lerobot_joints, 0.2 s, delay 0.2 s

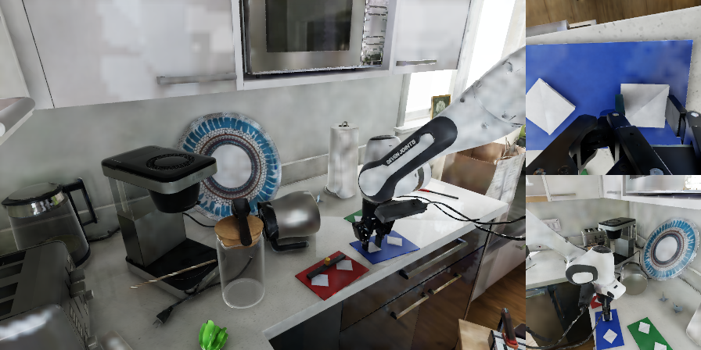R joints -30 1 -4 -138 0 139 4, 402 -279 19, -2 0 -100, 64 77 -1, 43. Camera 281 533 576, 49 -78 -38, -85 -52 -3
{"j1.pos": -30.5, "j2.pos": 1.3, "j3.pos": -4.0, "j4.pos": -137.6, "j5.pos": 0.4, "j6.pos": 139.2, "j7.pos": 4.4, "grip.pos": 49}

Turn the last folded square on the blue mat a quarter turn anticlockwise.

{"j1.pos": -30.7, "j2.pos": 1.7, "j3.pos": -3.9, "j4.pos": -137.7, "j5.pos": 1.5, "j6.pos": 140.4, "j7.pos": -43.7, "grip.pos": 47}
